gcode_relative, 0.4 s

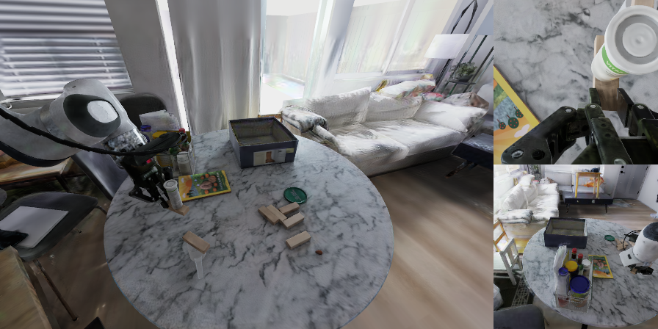R 477 -59 100, 10 -43 -90, -98 -21 0, 23. Camera 300 -466 505, 67 47 -58, 58 -82 1

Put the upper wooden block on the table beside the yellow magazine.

G91 G1 X0.8 Y2.3 Z-30.9 A0.0 B0.1 C0.0 S0.1
